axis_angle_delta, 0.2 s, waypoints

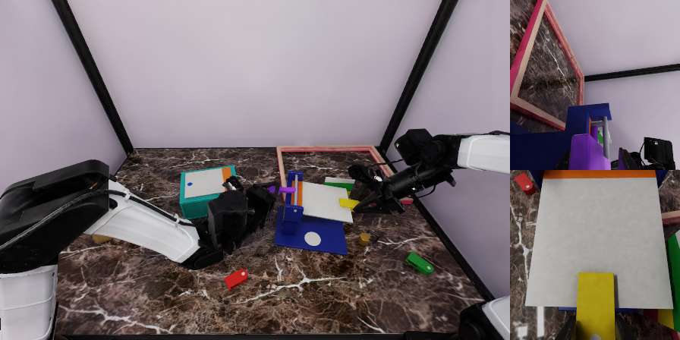R 288 -260 141, 9 68 -73, 99 -16 -2, 28. L 318 -45 164, 82 -57 -8, -2 -16 99, 33. Camera -89 1 581, 76 1 -65, 0 -100 -1

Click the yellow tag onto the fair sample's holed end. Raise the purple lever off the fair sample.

right position: 0.1 -0.3 1.2; rotation: -0.98 0.22 0.02 3.5; gripper: 0.0
left position: -0.2 -0.6 3.5; rotation: 0.98 -0.20 0.03 31.5; gripper: 3.4
